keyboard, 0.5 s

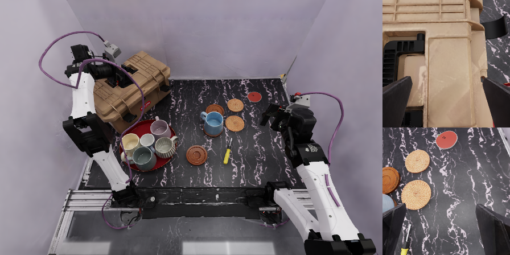R 335 610 411, 14 36 92, 97 15 -20, 91. L -327 583 639, 58 46 67, 76 -2 -65, 91. Camera 852, -2 86 51, 100 3 0

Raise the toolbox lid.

L> f36 i1
